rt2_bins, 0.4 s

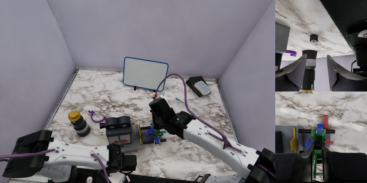R 270 -78 151, 61 18 -77, 28 -96 -1, 15. L 93 182 64, 18 30 -94, -84 54 1, 44. Camera -77 5 810, 63 4 -78, 9 -100 3

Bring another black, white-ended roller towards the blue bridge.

0 128 128 128 128 128 128 255 128 128 128 128 128 128 126
